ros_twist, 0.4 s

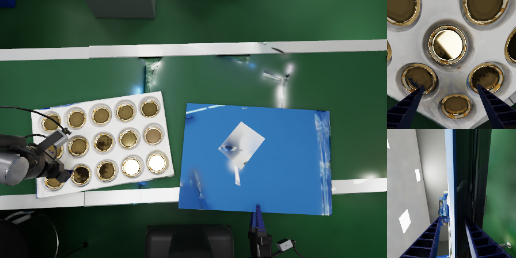R 183 -243 5, 100 -6 -7, -7 1 -100, 41. L 340 417 38, 10 -8 -99, -64 -77 0, 93. Camera 300 0 877, 18 -3 -98, 0 -100 3

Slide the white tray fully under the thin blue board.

right_twist: {linear: {x: 0.000, y: 0.000, z: -0.001}, angular: {x: 0.00, y: 0.00, z: 0.00}}
right_gripper: {position: 0.000}
left_twist: {linear: {x: -0.002, y: -0.001, z: -0.045}, angular: {x: 0.00, y: 0.00, z: 0.00}}
left_gripper: {position: 0.094}
